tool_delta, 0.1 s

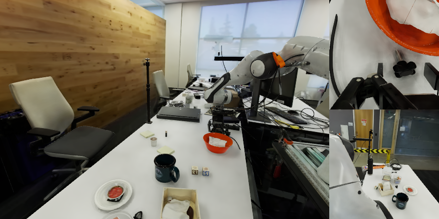R 372 542 964, -4 85 -53, -100 0 7, 64. Camera 564, 0 33 94, 100 -1 0

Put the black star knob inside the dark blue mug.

R500500500500500500459
